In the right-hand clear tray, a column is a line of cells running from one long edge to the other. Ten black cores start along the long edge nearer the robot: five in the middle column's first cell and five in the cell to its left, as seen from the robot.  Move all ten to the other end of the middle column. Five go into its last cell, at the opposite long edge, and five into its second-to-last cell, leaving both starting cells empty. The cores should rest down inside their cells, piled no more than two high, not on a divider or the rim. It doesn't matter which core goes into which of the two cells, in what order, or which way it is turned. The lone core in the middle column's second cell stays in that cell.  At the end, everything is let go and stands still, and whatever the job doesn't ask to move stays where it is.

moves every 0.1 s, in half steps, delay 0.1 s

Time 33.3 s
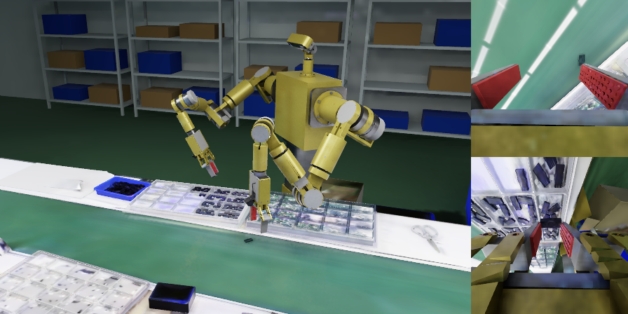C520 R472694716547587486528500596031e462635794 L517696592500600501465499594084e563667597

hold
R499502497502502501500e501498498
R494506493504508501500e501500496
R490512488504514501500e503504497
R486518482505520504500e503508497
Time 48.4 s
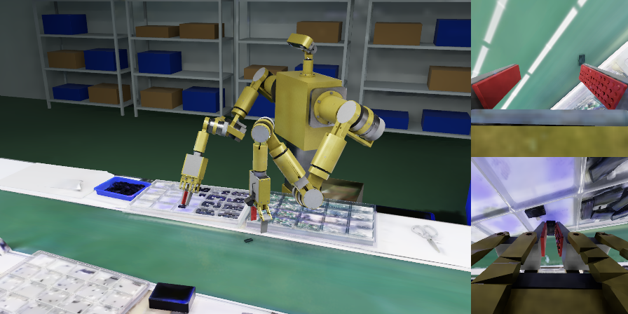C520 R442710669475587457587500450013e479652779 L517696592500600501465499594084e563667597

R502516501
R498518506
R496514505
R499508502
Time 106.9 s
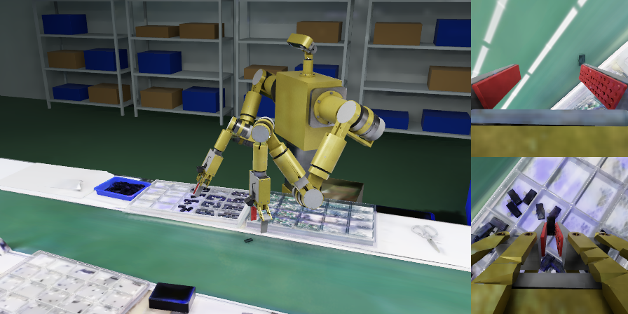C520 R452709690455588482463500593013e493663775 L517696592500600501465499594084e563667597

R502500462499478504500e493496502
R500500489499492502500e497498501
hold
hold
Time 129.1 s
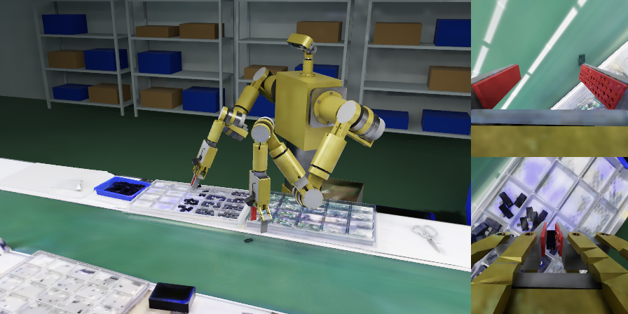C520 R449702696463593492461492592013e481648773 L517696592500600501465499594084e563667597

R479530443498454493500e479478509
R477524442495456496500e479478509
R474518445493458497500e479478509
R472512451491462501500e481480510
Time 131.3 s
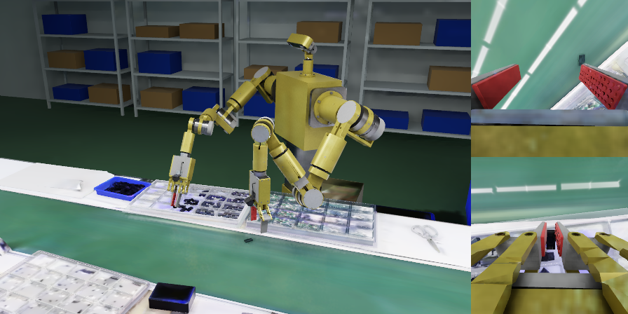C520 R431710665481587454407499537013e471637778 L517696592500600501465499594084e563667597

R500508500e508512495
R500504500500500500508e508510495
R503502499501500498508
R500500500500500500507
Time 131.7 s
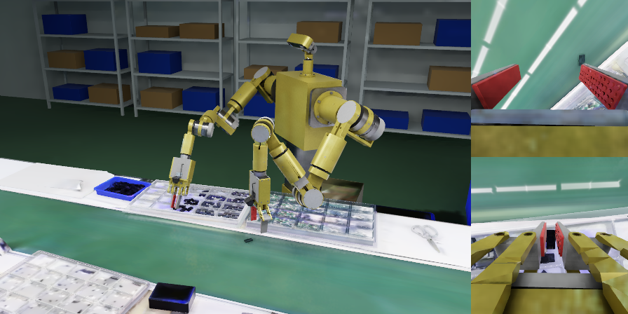C520 R431712665481587454407499537016e472639778 L517696592500600501465499594084e563667597

hold
hold
hold
hold
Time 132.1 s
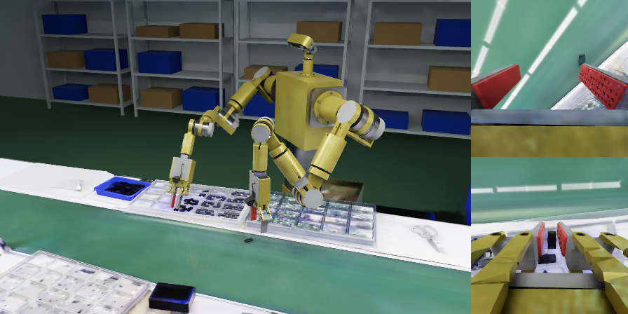C520 R432711664481587453407499536019e472638778 L517696592500600501465499594084e563667597

R499492502
R498482506
R497458503500500500508
R498438499500500500508
R500430496500500500506
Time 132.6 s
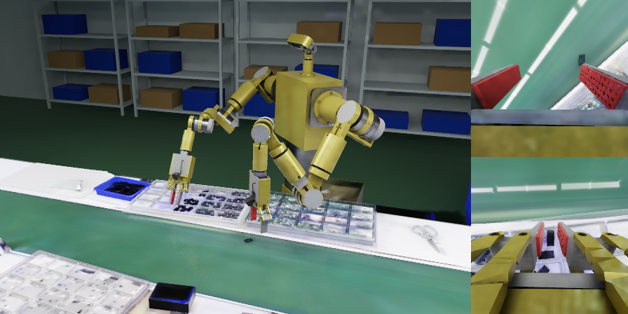C520 R432706666481587454407499536023e471636778 L517696592500600501465499594084e563667597

R501428496
R501458498
R499490497
hold
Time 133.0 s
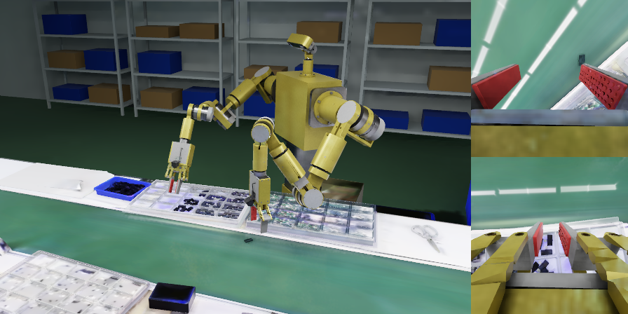C520 R431694665481587454407499536026e469631777 L517696592500600501465499594084e563667597

hold
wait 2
R505504504e502506501
R515518512504504501500e506522502
R527538525508508501500e515540501
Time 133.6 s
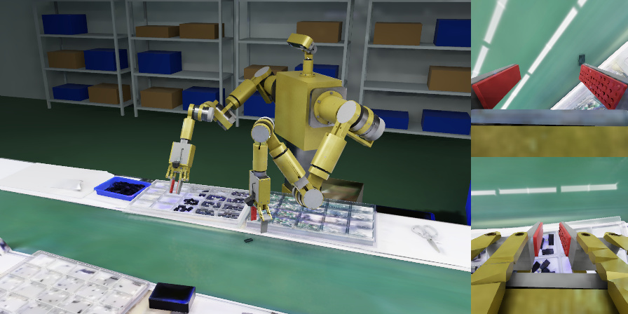C520 R432695666481587455407499537026e470633778 L517696592500600501465499594084e563667597

R540548535510508502500e523558502
R548552542511512504500e532572506
R554550550509518504500e541582509
R553540557504524506500e550588515
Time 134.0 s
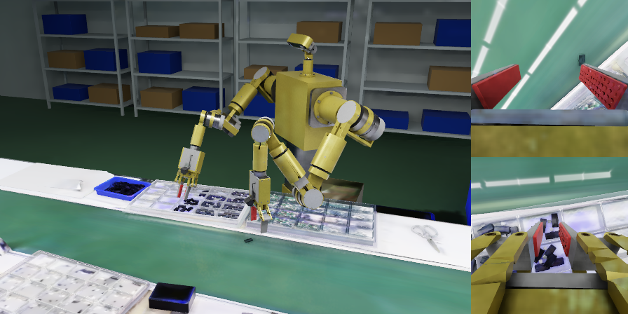C520 R440705675474590464411493546026e475645779 L517696592500600501465499594084e563667597

R550528564500532504500e557588518
R548518572497536503500e566586519
R543510578495540502500e569580520
R541502584491544501500e572570519
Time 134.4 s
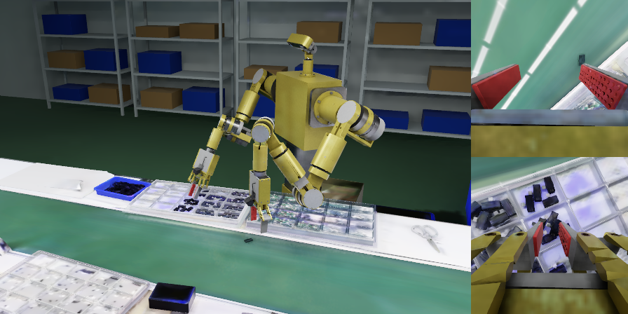C520 R449709690462588472427490567026e487663783 L517696592500600501465499594084e563667597

R534496584489546500500e569562520
R532498585491542496500e566550519
R528498573491536496500e556540517
R525500557491528495500e542528514
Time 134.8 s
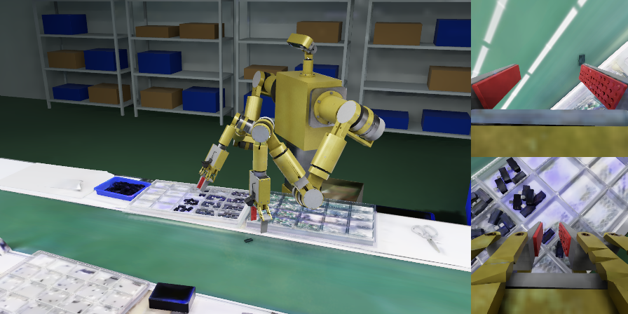C520 R456708708454586479453496588026e501676786 L517696592500600501465499594084e563667597

R513500533495516496500e525516507
R504502512498506499500e510506502
hold
hold
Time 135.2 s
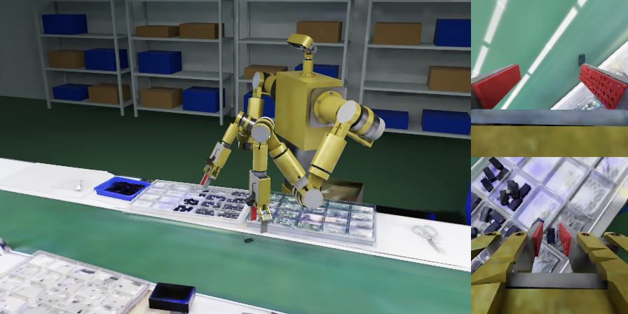C520 R459708714453587481463500593026e506679788 L517696592500600501465499594084e563667597

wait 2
R500502500
R500504500
R500506500
R499506502
R499504502
R500504500
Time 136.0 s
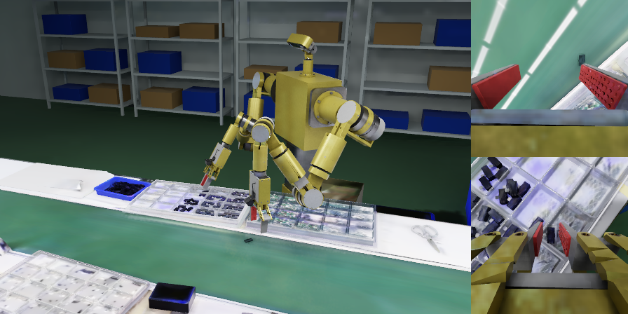C520 R459709714454587481463500593026e506680789 L517696592500600501465499594084e563667597

R500506500
R500506500
R500504500
R498504499
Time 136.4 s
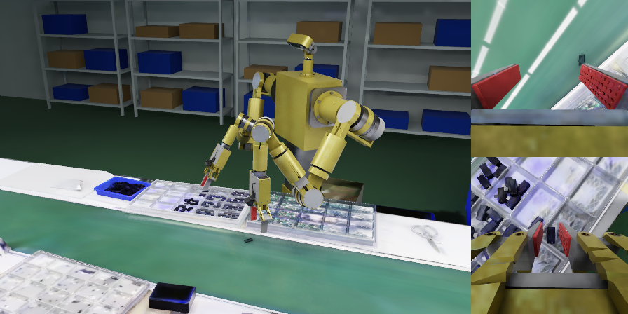C520 R459710714454587481463500593026e507680789 L517696592500600501465499594084e563667597

R497506501
R499506502
hold
hold
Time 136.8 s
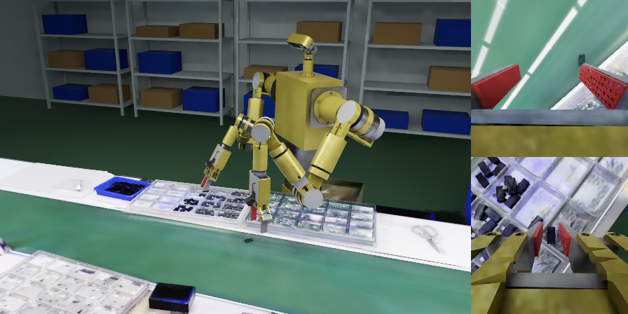C520 R459711714454587481463500593026e507680790 L517696592500600501465499594084e563667597

hold
hold
R500506500500500500474
R497510501500500500474
R497512501500500500485
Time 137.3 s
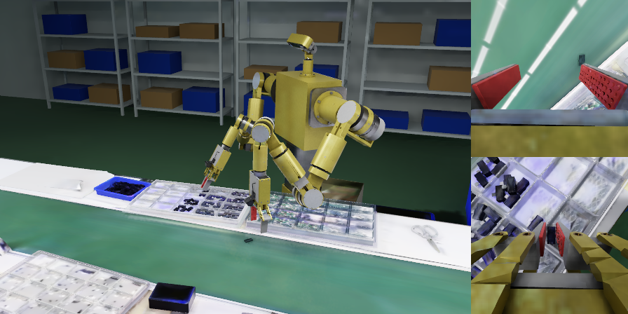C520 R458712714453586481463500593008e507680790 L517696592500600501465499594084e563667597

R499512502
R501508503
hold
R496500500
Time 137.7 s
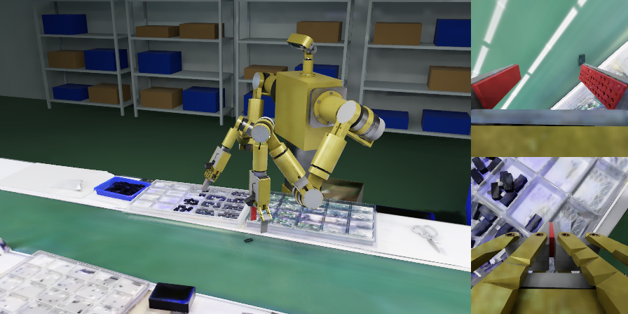C520 R458713714453586481463500593000e507681791 L517696592500600501465499594084e563667597

R490498503e506500496
R491498507e505502498
R493500508
R492500505
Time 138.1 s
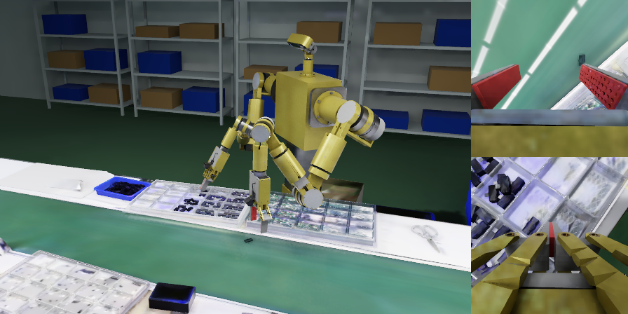C520 R457713715453586481463500593000e508681792 L517696592500600501465499594084e563667597

R492500505
R491500507
R491500507
R497492503
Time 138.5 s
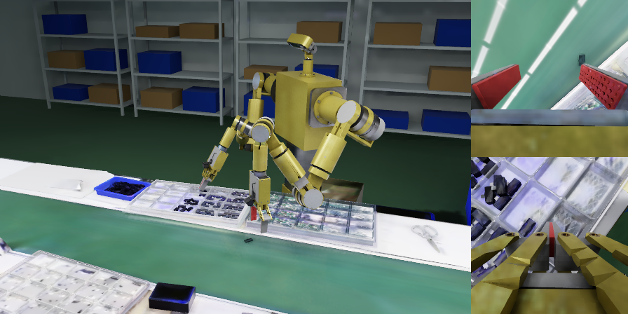C520 R455713716453586481463500593000e507681792 L517696592500600501465499594084e563667597

R502486501
R506490502500500500525
R507496503500500500525
R507498503500500500521
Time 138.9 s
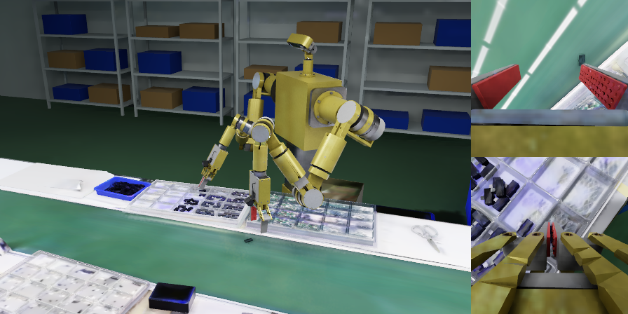C520 R455712717453587482463500593011e507681792 L517696592500600501465499594084e563667597

R507500503
R507500503
R506500502
R506500502
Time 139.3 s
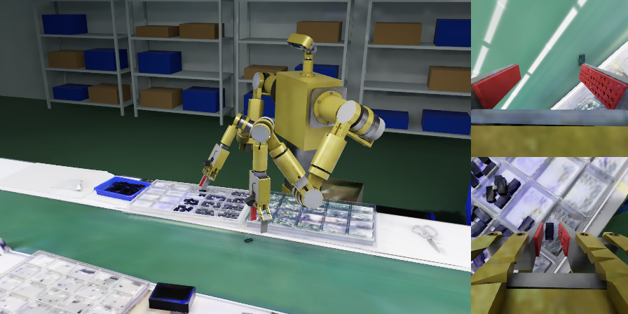C520 R457711718453586481463500593024e507682792 L517696592500600501465499594084e563667597

R505500504
R503498503
R504498501
hold
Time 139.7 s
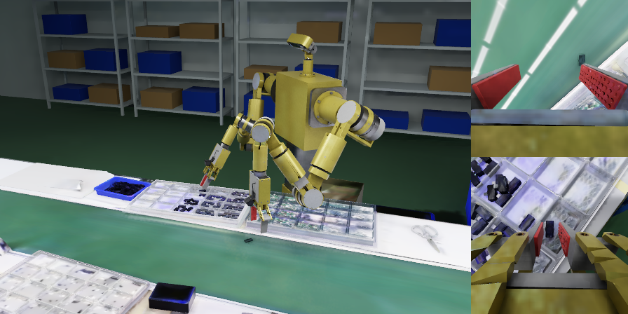C520 R458711718453586481463500593024e508682792 L517696592500600501465499594084e563667597

R503494499
R501488496e508496486
R499492497e506498490
hold
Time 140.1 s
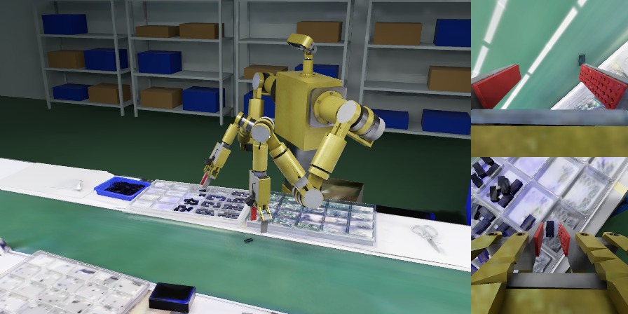C520 R458710718453586481463500593024e508682791 L517696592500600501465499594084e563667597

hold
hold
R503506499500502500500
R504516500500504500500
R501518503
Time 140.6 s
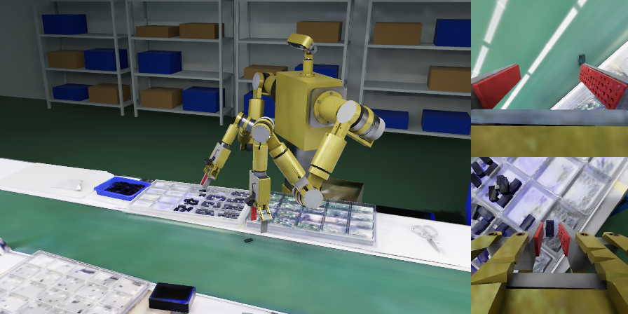C520 R458711718453587482464500593024e509682791 L517696592500600501465499594084e563667597

R499516504
R499516504
R499516502
R500510500502500501486
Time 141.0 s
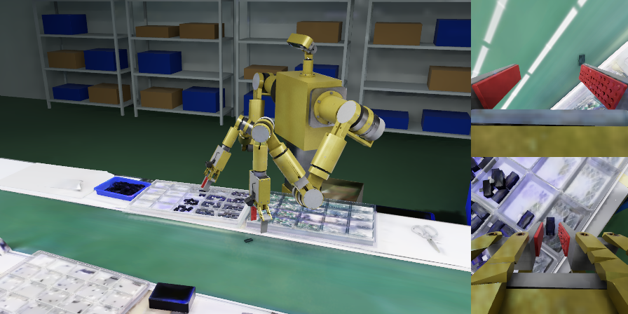C520 R458714718453586482464500593024e510683793 L517696592500600501465499594084e563667597

R500502500502500501486
R500500500500500500491
hold
hold
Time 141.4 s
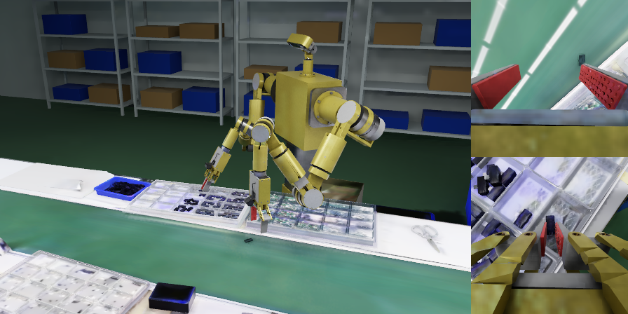C520 R458715718453587483465499594013e510683793 L517696592500600501465499594084e563667597

hold
R501490498
R501480498
R501458498
R501438498
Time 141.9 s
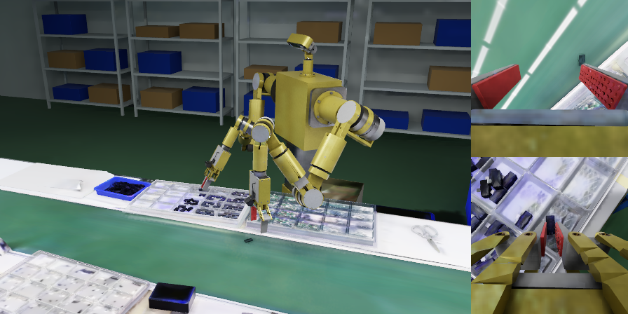C520 R458712719453587483465499594013e510682792 L517696592500600501465499594084e563667597

R500460496
R499490497
hold
hold
